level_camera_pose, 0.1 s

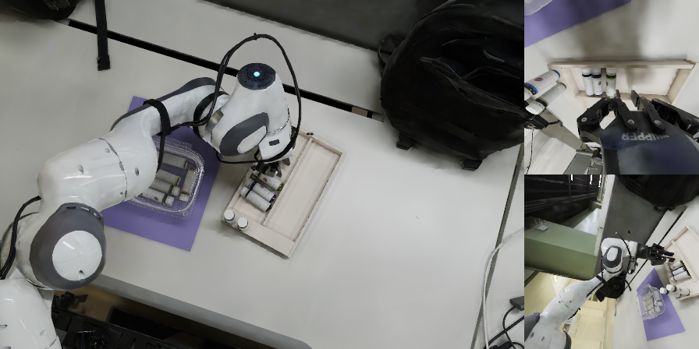R 38 1294 265, 14 94 -30, 55 18 81, 31. Camera 1334, -1 98 19, 100 1 0
R509824316514594470555518581031

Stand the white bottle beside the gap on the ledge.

R505820313522595480557504582039
